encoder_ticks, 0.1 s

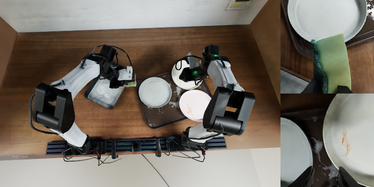R joints -15 93 63 -51 -25 -21, 326 -257 104, 25 38 -89, 22 -92 -33, 28. L joints -21 100 71 -50 33 71, 295 36 113, -5 -56 -82, -100 7 1, 18. Camera -44 -24 843, 36 -1 -93, -4 -100 -1
1880,3107,2769,1466,1762,1810,28,1804,3186,2858,1484,2424,2852,18

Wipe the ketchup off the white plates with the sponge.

1837,3172,2850,1429,1724,1682,29,1804,3186,2858,1484,2424,2852,11
